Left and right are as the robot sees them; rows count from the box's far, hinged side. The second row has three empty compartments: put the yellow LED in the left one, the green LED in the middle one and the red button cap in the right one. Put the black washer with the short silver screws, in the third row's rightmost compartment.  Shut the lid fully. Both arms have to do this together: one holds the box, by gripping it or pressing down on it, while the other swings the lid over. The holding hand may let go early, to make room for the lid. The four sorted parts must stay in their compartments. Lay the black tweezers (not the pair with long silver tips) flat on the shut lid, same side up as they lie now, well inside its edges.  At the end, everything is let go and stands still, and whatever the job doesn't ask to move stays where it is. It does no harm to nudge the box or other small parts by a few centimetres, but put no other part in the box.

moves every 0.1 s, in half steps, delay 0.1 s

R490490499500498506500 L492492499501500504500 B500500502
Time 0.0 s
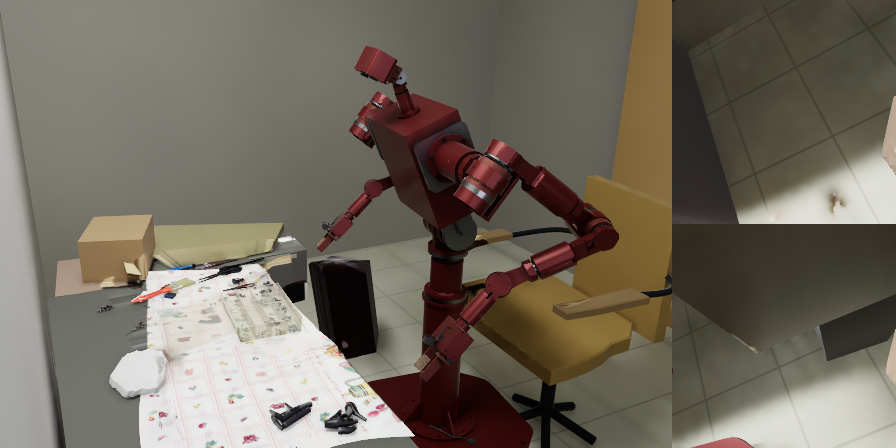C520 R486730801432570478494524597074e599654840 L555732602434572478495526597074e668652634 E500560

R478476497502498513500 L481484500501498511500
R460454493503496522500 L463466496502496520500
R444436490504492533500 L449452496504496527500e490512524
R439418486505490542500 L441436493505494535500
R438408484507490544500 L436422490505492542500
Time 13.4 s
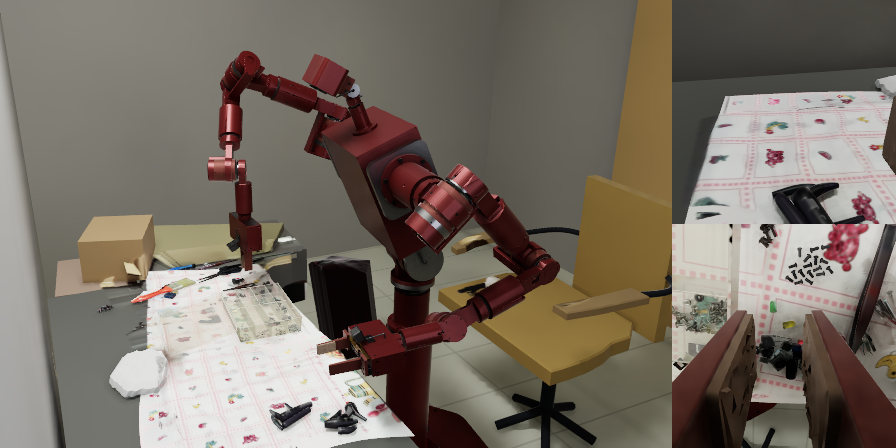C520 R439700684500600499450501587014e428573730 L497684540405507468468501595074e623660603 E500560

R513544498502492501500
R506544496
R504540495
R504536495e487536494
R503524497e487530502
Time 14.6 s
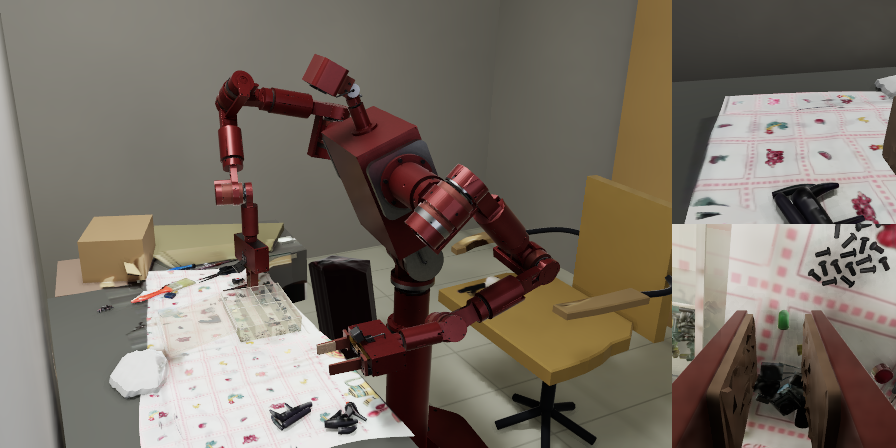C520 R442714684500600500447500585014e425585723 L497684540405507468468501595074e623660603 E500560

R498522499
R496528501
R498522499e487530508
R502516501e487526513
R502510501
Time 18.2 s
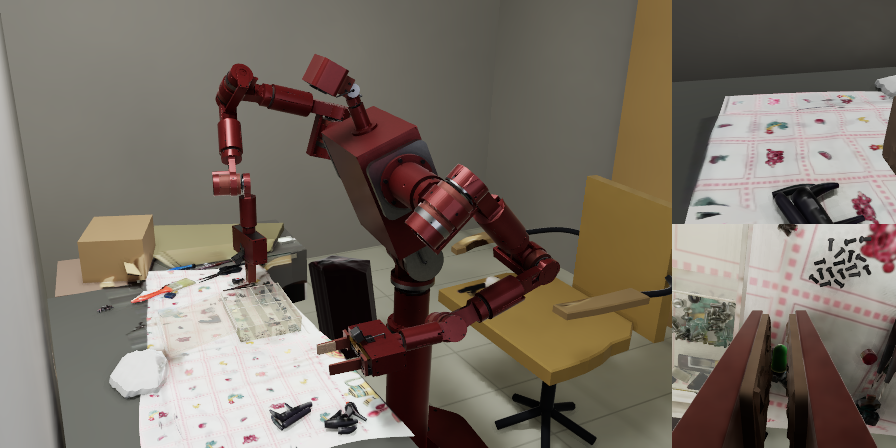C520 R441706681500600500450500587004e425583726 L496684540405507468468501595074e623660603 E500560

R506500428500512500500
R509504413500514500500e507540447
R512504418500512500500e507546454
R511504428500512500500
R506504449500508500500
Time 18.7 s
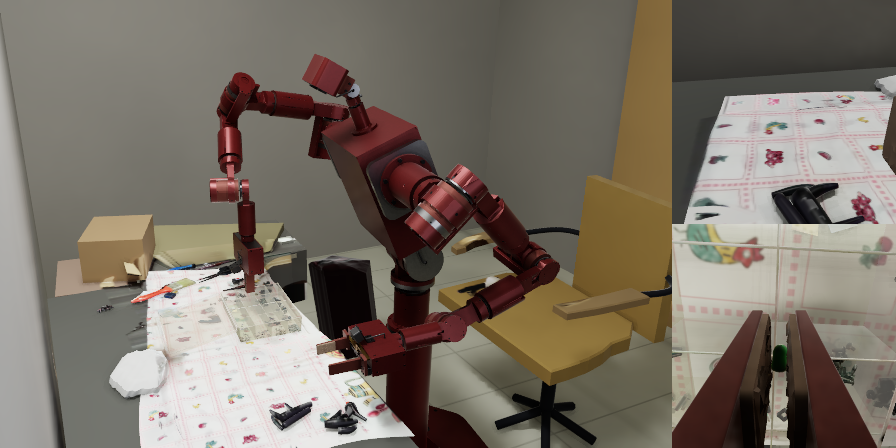C520 R443706660499600500461500592004e428589716 L496684540405507469468501595074e623661603 E500560

R506502468500504500500
R503500484e497518497
Re492514506
hold
hold
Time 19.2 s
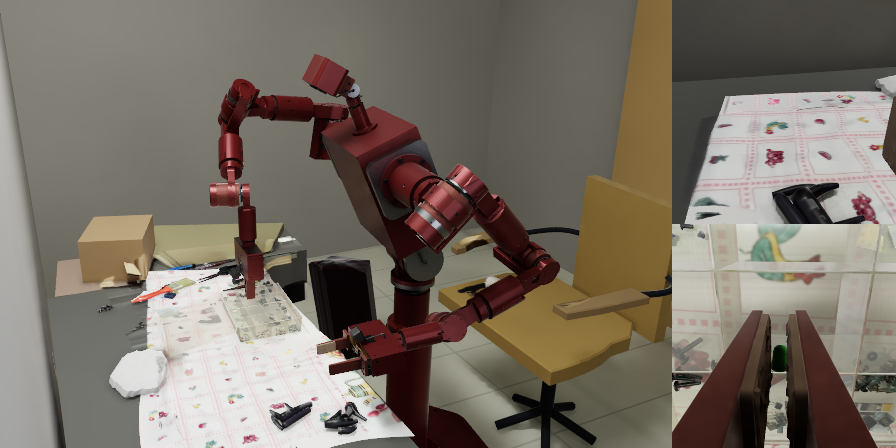C520 R444706655500600499463501593004e428593712 L497684540405507468468501595074e623661603 E500560

hold
R496508505
R493514508
R496530505
R499544502e489550503
R500544500e486554504
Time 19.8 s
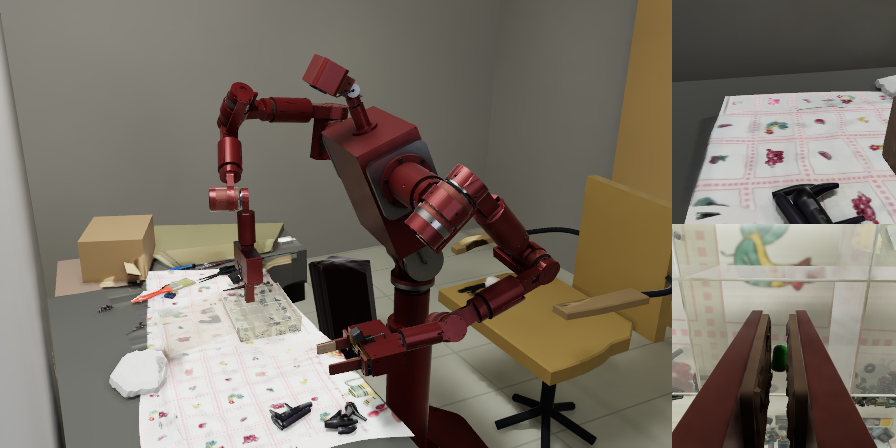C520 R443711656500600500462500593004e428596712 L497684540405507468468501595074e623661603 E500560

R502542501
R502532501
R502522501
R500512500501500498514e494522506
R500502500501500498509e495516509
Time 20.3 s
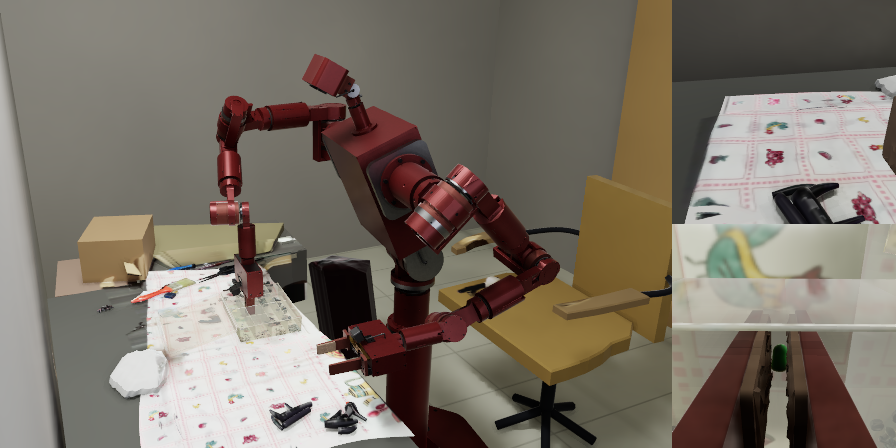C520 R443720657500600500462500593014e426605712 L497684540405507468468501595074e623661603 E500560

hold
hold
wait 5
R500488500
R500476500
R500454500
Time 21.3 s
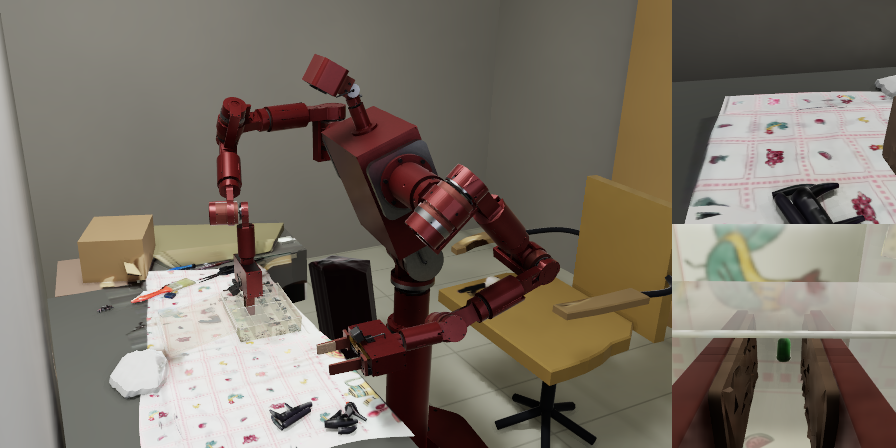C520 R443717656500600500463500593014e425604714 L497684540405507468468501595074e623661603 E500560

R500438500
R498446512499510502500e491472527
R498460527499518502500e488480536
R498480550500532500500
R497494568500548500500
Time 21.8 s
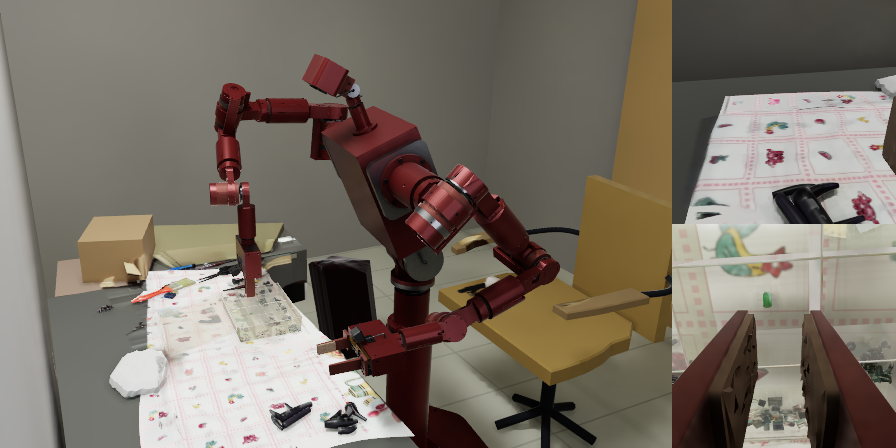C520 R444705662500600499478501597014e423596722 L497684540405507468468501595074e623661603 E500560

R495498587500558500500
R495500599500566500500
R495502587500558500500
R495504572500548500500
R495524547500532500500
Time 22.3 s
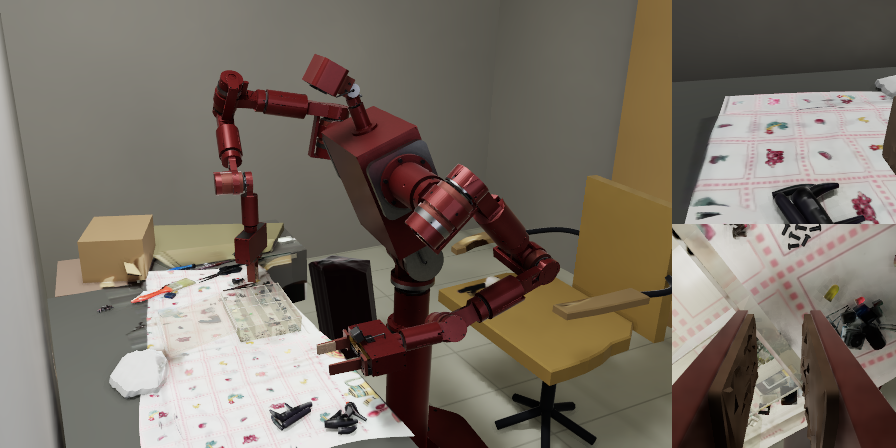C520 R442706685500600500533500594014e420591735 L497684540405507468468501595074e623660603 E500560

R498544527500516500500
R502542513500508500500
R501532504
R500516500
hold
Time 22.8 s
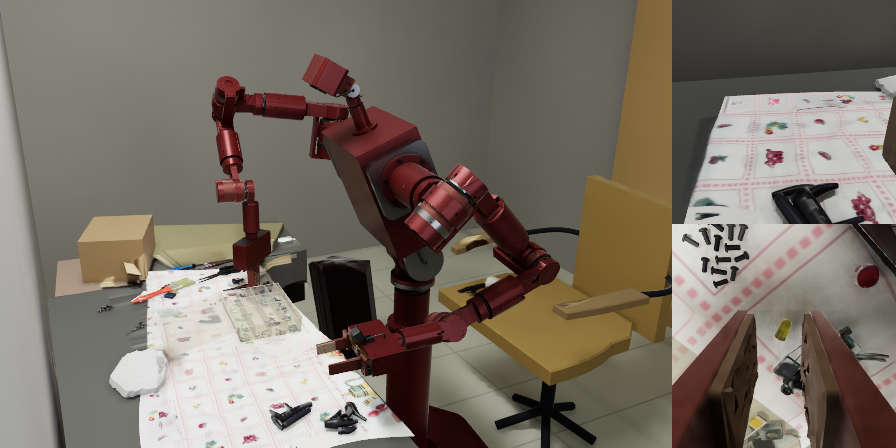C520 R442714689500600500540500592014e419594738 L496684540405507469468501595074e623661603 E500560

hold
hold
R499508502
R497514501
R497520501
R497526503
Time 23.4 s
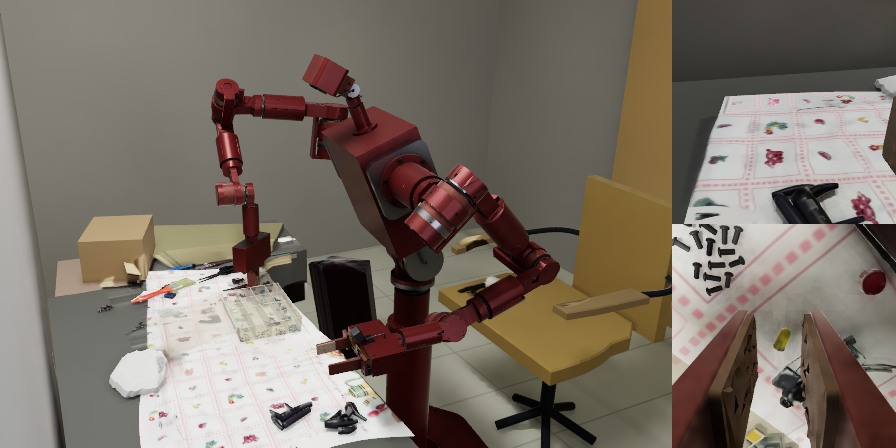C520 R442717689500600499540501592014e418596737 L496684540405507469468501595074e623661603 E500560

R499522502
R500516500
R500510500
R500506500
R500502500500498500486
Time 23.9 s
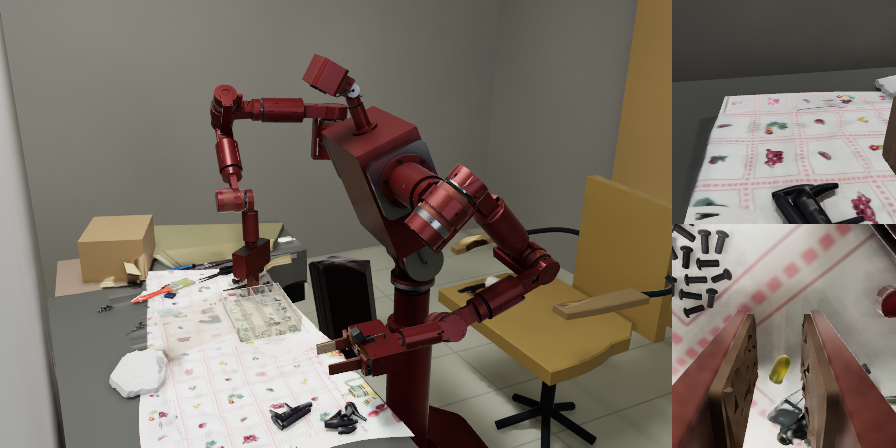C520 R441721690500600499540501592014e418599737 L496684540405507469468501595074e623660603 E500560

R502500501500498500486
R500500500500500500495
R501500498500500500495
R500500500500500500495
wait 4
R500488500500500500506
R500474500
R501450498
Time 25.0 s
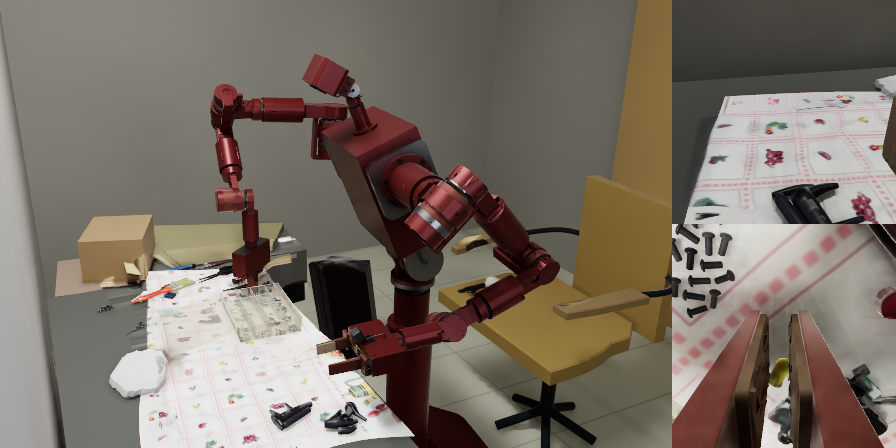C520 R441720690500600500539500592006e418598737 L496684540405507469468501595074e623661603 E500560

R500432500
R499442489500506500500
R501454477500512500500
R507476454500522500500
R510496432500532500500
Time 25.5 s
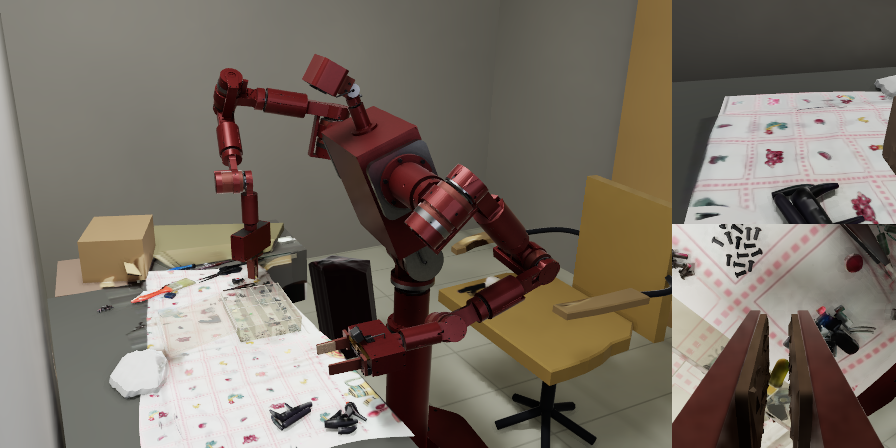C520 R442706686500600500546500589006e420589737 L496684540405507469469501595074e623660603 E500560

R516502411500540500500
R519502395500546500500
R521504391500548500500
R523504392500550500500
R521502404500542500500
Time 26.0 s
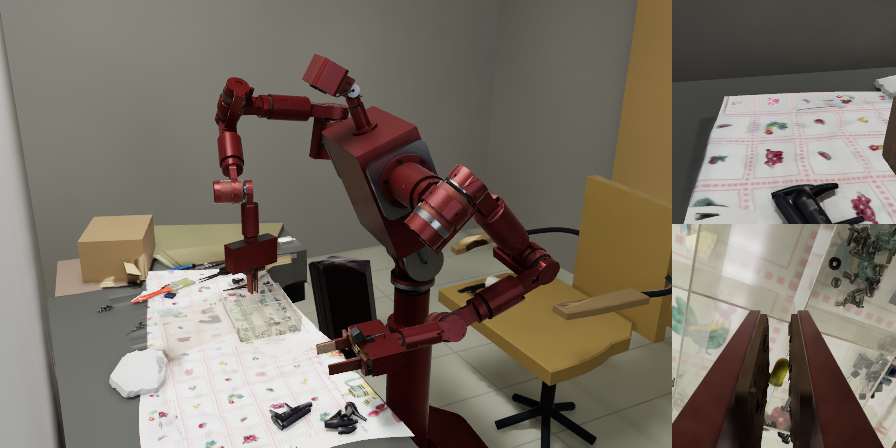C520 R445706657499600500583501556006e427594715 L496684540405507469469501595074e623661602 E500560

R517502415500536500500
R511502440500526500500
R510502461500516500500
R506502483500508500500
R501500496e500502500
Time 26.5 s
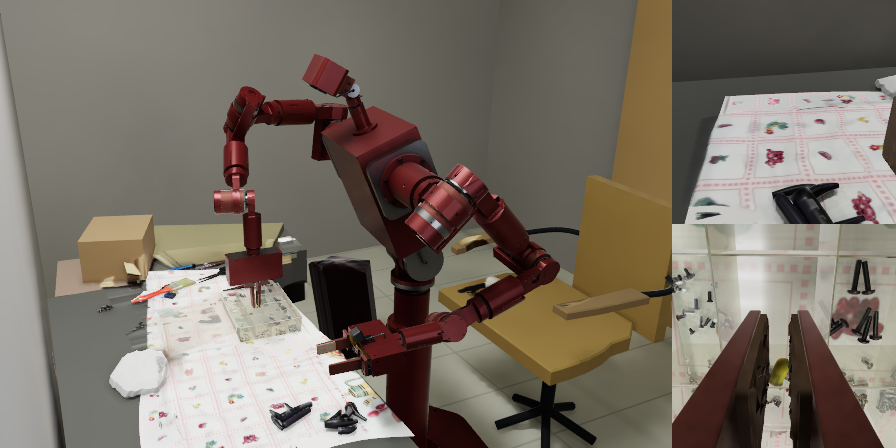C520 R449706642499600499593501537006e434597702 L497684540405507468468501595074e623661603 E500560

Re494508506
hold
hold
hold
R498506506
R499512510
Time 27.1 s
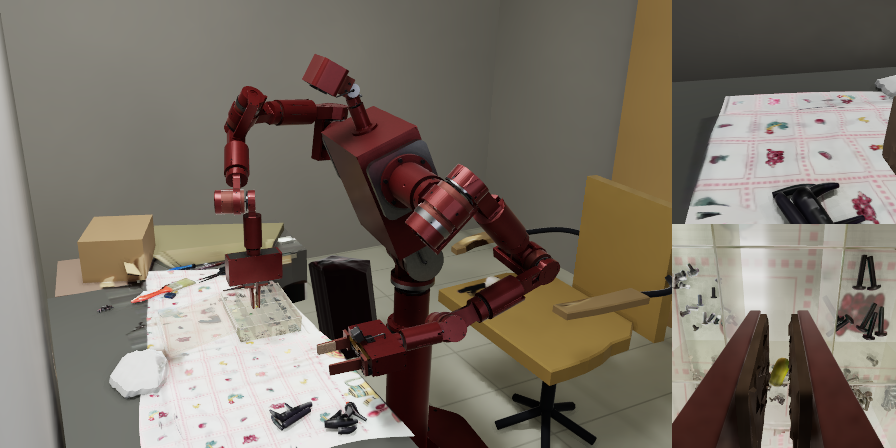C520 R449707642499600499593501537006e435597701 L497684540405507468468501595074e623661603 E500560

R498528508
R499542502e494536498
R502544501
R502542501e494540498
R500532500e493534502
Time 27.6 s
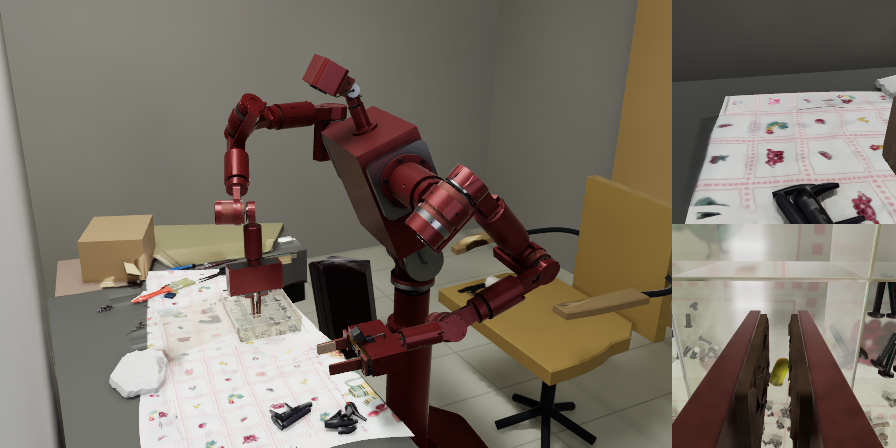C520 R449717644500600499593501537006e434601700 L497684540405507468468501595074e623661603 E500560

R500522500e492528504
R502510501501500498514e494516504
R502502501501500498508e494510506
hold
hold
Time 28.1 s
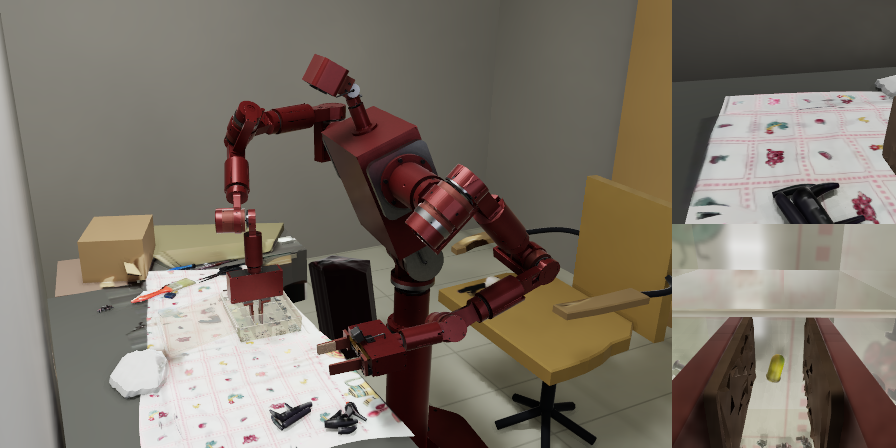C520 R449720644500600500593500537014e434604700 L497684540405507468468501595074e623661603 E500560

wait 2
R498488499
R500474500
R500452500
R500436500
R496448507497486501507
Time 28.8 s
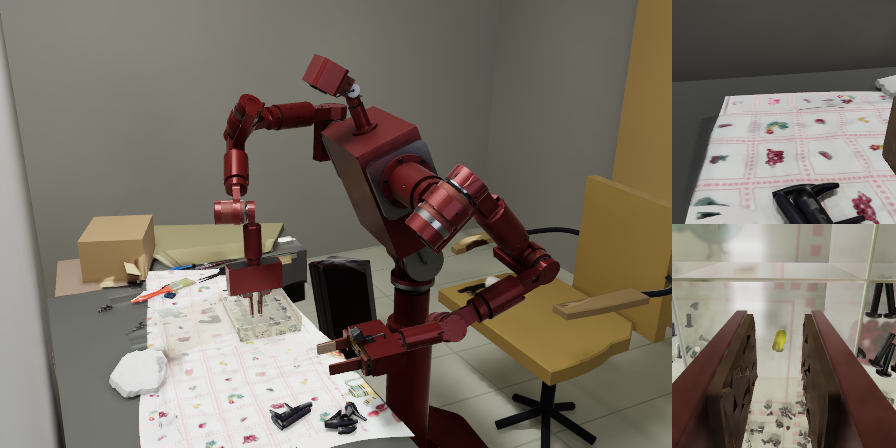C520 R449710644500600500593500537014e433600702 L497684540405507468468501595074e623661603 E500560

R495464515497472501507
R494480523500464500496
R496492526500458500500
R495498534500446500500
R493500542500434500500e472512541
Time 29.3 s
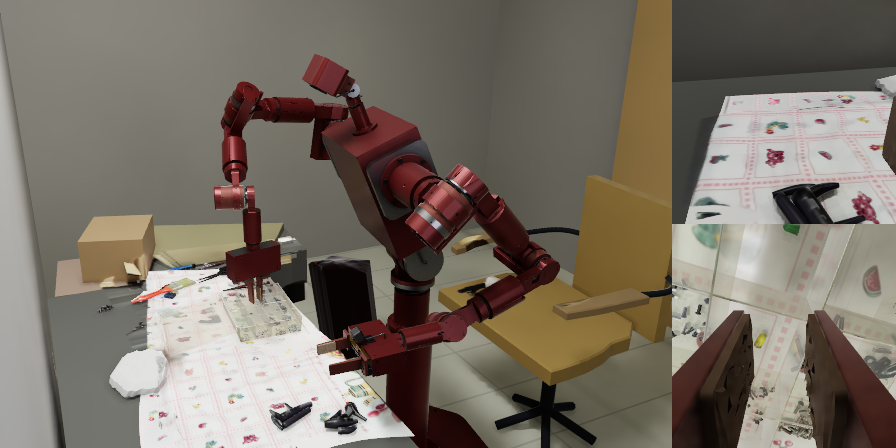C520 R448706651500600500570500571016e430594709 L497684540405507468468501595074e623661603 E500560

R493500546500428500500e470514547
R493500548500424500500
R493500548500424500500
R493500548499424502500
R493500548499424502500
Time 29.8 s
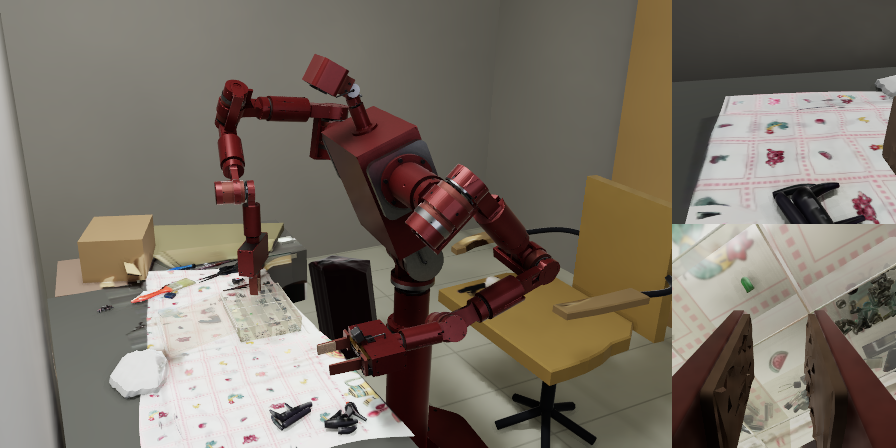C520 R446706664500600500502500600016e424595720 L497684540405507468468501595074e623660603 E500560

R493500548500424500500
R493500548500424500500
R493500548500424500500
R493498548500424500500
R493500548500424500500
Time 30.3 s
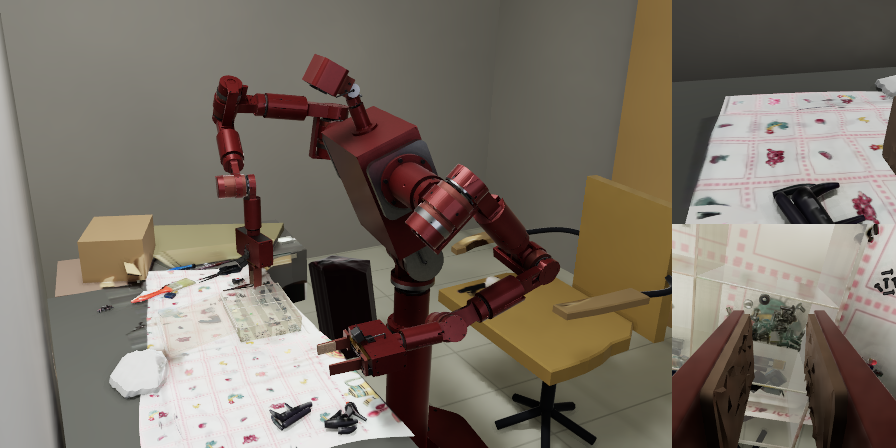C520 R445705677500600500431500573016e420593731 L497684540405507468468501595074e623660603 E500560

R493500548500426500500
R493500548500426500500
R493500546500428500500
R494500544500432500500
R493504540500440500500
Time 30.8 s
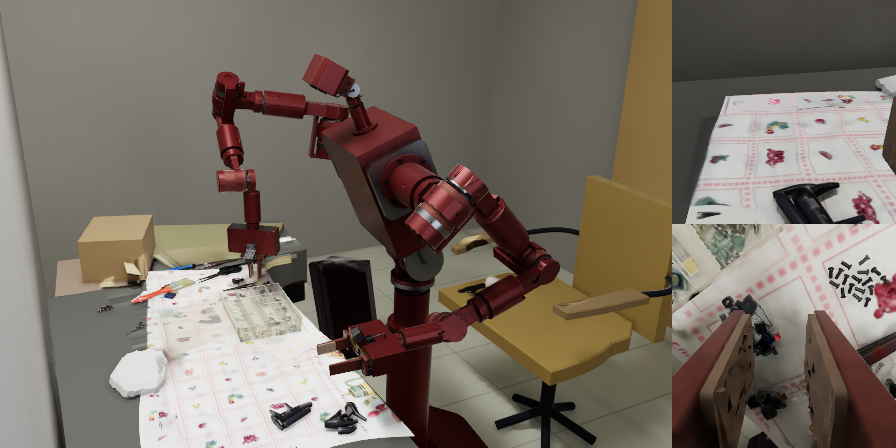C520 R444705690500600500400500508016e418593742 L497684540405507468468501595074e623660603 E500560

R495508534500448500500
R496524530500456500500
R496540526500460500500
R499538515500478500500
R501532504
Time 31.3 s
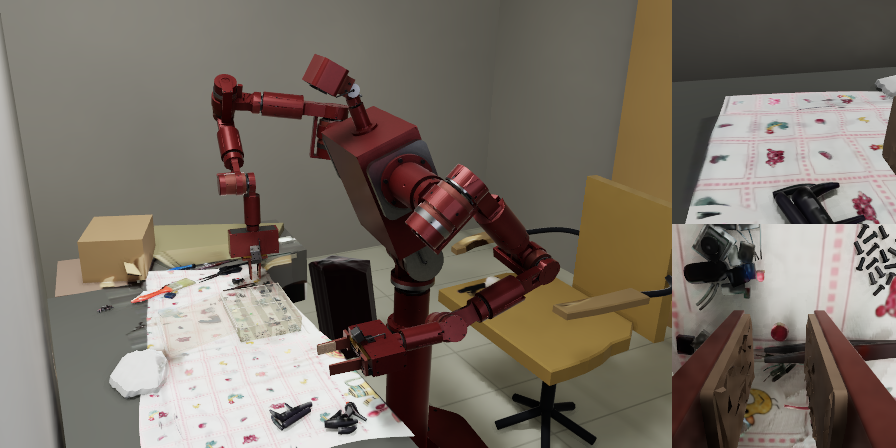C520 R443712697500600500405500469016e417595748 L497684540405507468468501595074e623660603 E500560

R502518501
R502504501
hold
hold
R497508501
R497516501
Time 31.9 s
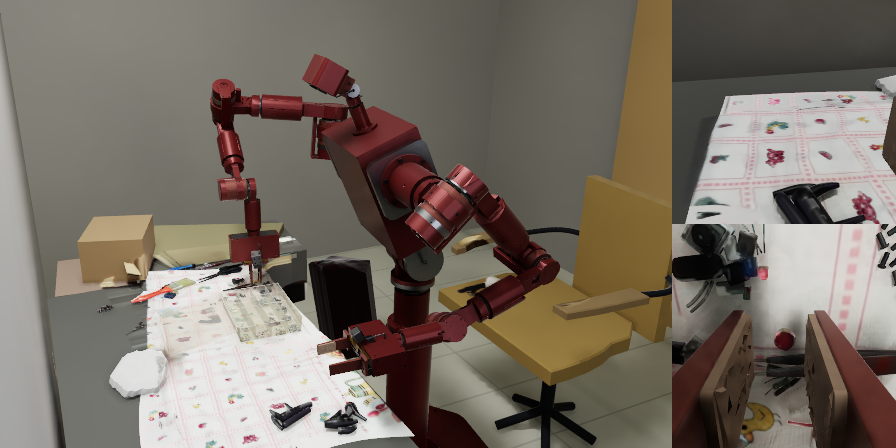C520 R442715697500600500405500470016e417598747 L497684540405507468468501595074e623660603 E500560

R499522502
R497526503
R499522502
R500516500
R500510500
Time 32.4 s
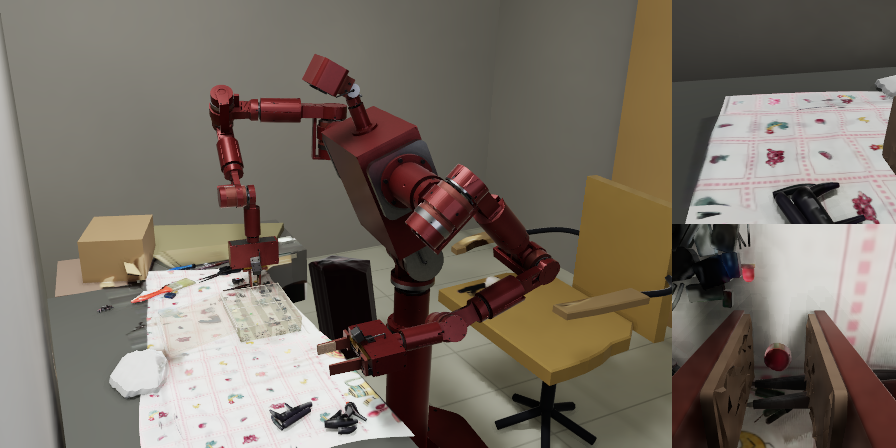C520 R442721698500600500405500470016e416601747 L497684540405507468468501595074e623660603 E500560

R500504500
R500502500500498500490
R500502500500498500490
hold
hold
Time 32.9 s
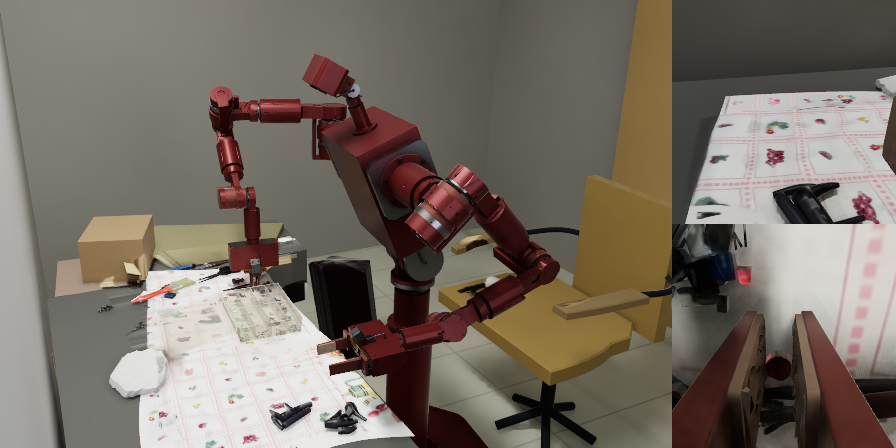C520 R442721698500600500405500469008e416601747 L497684540405507468468501595074e623660603 E500560

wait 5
R500488500
R500476500
R500454500
R500436500
R496442492
R496450486
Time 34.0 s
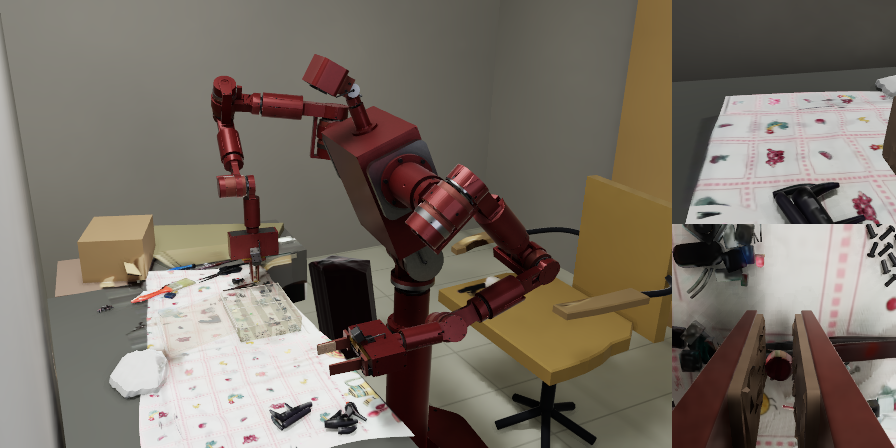C520 R441710697500600500405500469008e417595747 L497684540405507468468501595074e623660603 E500560

R496472467500498500500
R494492448
R493500426500496500500
R491502411500492500500
R494504416500494500500
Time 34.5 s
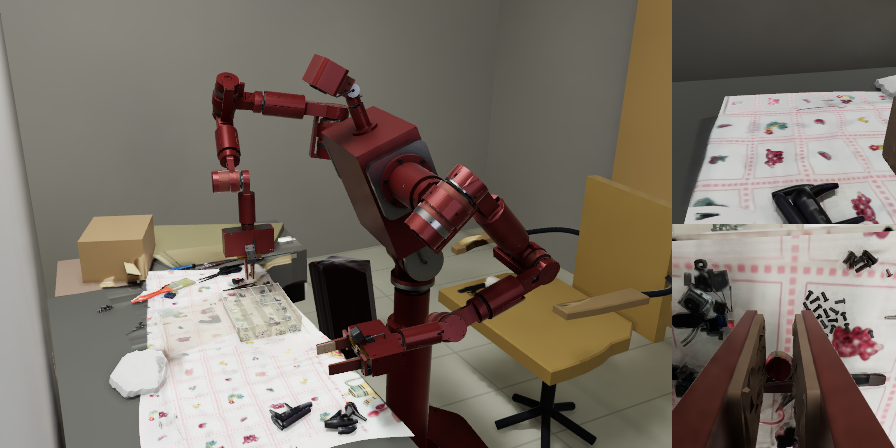C520 R439706682499600500406500465008e419594739 L496684540405507469469501595074e623660603 E500560

R497504425500496500500
R498502449
R500502468500498500500
R499502485
hold
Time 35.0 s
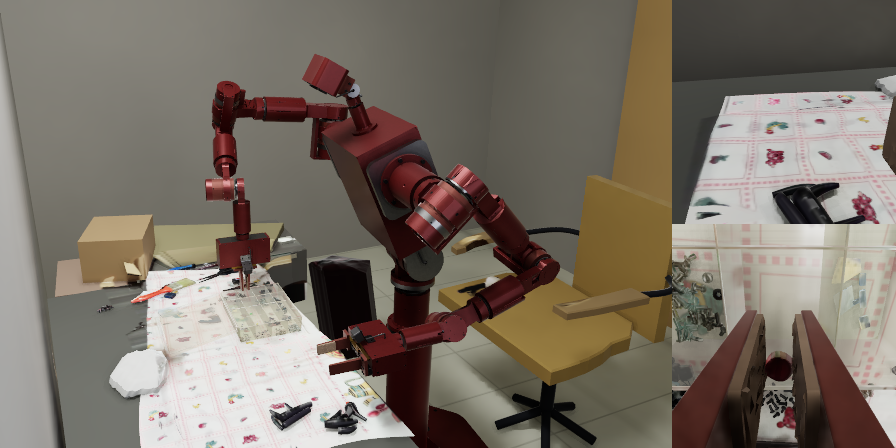C520 R438707670499600500407499463008e420598728 L497684540405507468468501595074e623660603 E500560

hold
hold
R501514498
R504528495
R503544497
R501558498
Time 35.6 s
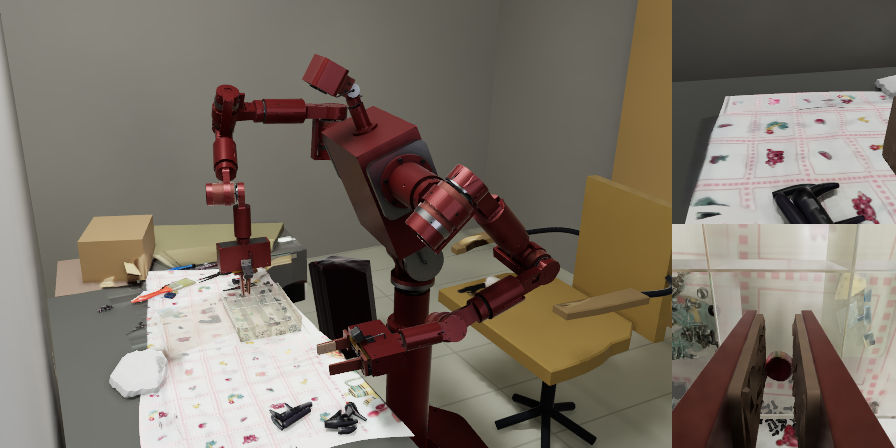C520 R439712668500600500407500463008e420602727 L497684540405507468468501595074e623660603 E500560

R502548501
R502532501
R500514500498500499505
R502504501501500498505
hold
